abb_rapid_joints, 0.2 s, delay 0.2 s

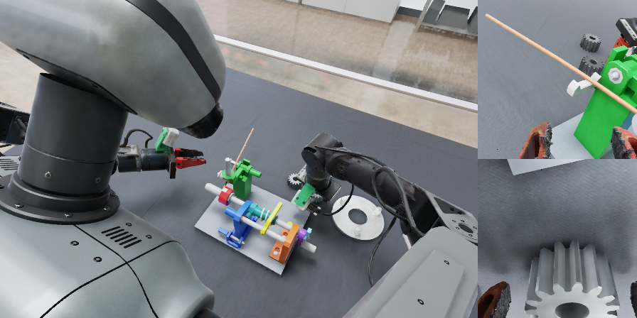R joints 20 154 -85 -36 -82 -93, 511 -162 29, 25 -7 -96, 24 97 -1, 56. L joints 4 119 -44 128 34 -104, 376 139 134, 69 -68 -24, -64 -73 24, 28. Camera 4 -197 696, 57 33 -76, 50 -87 0
T_ROB_R: MoveAbsJ [20.4,154.2,-85.2,-36.2,-82.2,-93.0], vmax, fine, tool0;
T_ROB_R: g_MoveTo 56.5;
T_ROB_L: MoveAbsJ [4.3,118.9,-44.4,127.9,34.3,-103.6], vmax, fine, tool0;
T_ROB_L: g_MoveTo 27.9;

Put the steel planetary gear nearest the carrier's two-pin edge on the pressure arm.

T_ROB_R: MoveAbsJ [19.8,154.1,-85.5,-36.6,-81.0,-93.5], vmax, fine, tool0;
T_ROB_R: g_MoveTo 17.0;
T_ROB_L: g_MoveTo 28.1;
